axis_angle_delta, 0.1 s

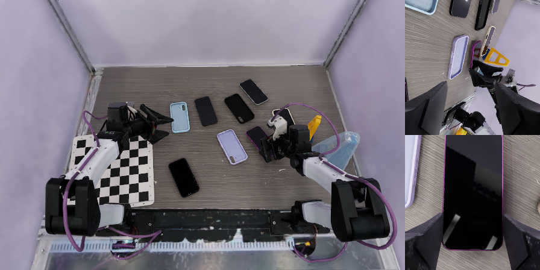R 283 -233 36, 65 39 -65, 49 -87 -3, 72. L 319 156 158, 58 -63 -52, 40 -34 85, 59. Camera -162 16 953, 48 1 -87, -1 -100 -2

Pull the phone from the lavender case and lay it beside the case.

right position: 1.2 -0.1 0.8; rotation: 0.08 -0.97 0.23 4.3; gripper: 5.8
left position: -0.4 0.4 0.5; rotation: -0.03 -0.15 -0.99 1.2; gripper: 6.0
